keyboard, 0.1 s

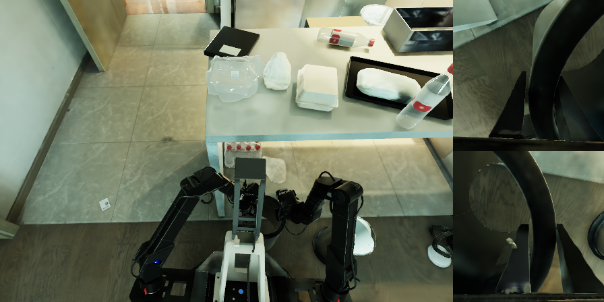R 246 1095 366, -8 92 39, 98 0 20, 18. L 75 1106 385, 11 96 24, 91 -1 -41, 18. Camera 1477, -1 84 54, 100 1 0

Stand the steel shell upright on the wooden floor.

R> z30 L> d1 r1 x18
